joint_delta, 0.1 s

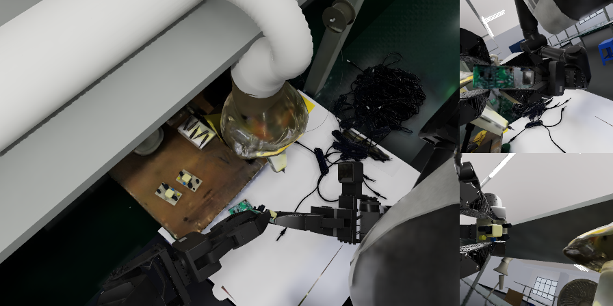R joints -17 -33 105 -104 -97 -64 42, 220 76 241, 59 67 44, 52 9 -85, 33. L joints 90 102 63 -119 -81 -30 46, 244 90 258, -21 -95 -24, 52 10 -85, 33. Camera 191 226 855, 27 -29 -92, -73 -69 0

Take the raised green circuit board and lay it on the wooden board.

R501501499501499499501467 L500500500500500500500467
